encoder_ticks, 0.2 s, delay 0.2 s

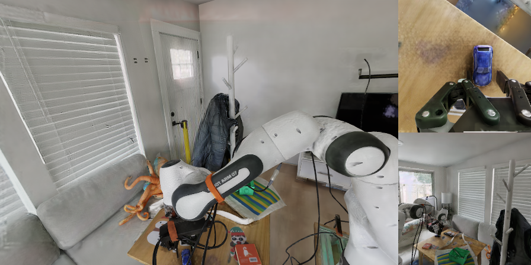R joints 20 21 4 -103 12 119 66, 551 288 16, -14 16 -98, 75 67 0, 48. Camera 269 571 632, 50 -79 -36, -86 -51 -7
2272,2284,2097,878,2179,3403,2799,48

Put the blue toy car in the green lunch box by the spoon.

2274,2277,2095,871,2177,3402,2802,48
